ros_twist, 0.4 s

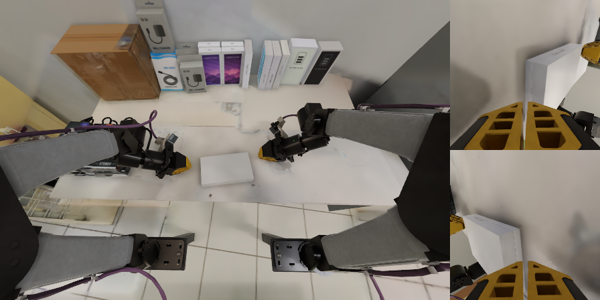R 292 -114 51, -1 76 -65, -4 -65 -76, 0. L 251 136 58, 7 -79 -61, 20 -59 79, 0. Camera 84 3 525, 43 2 -90, 1 -100 -2

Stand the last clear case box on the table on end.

right_twist: {linear: {x: -0.002, y: 0.007, z: -0.026}, angular: {x: 0.06, y: 0.08, z: 0.04}}
right_gripper: {position: 0.000}
left_twist: {linear: {x: -0.001, y: -0.007, z: -0.028}, angular: {x: 0.00, y: 0.07, z: 0.07}}
left_gripper: {position: 0.000}
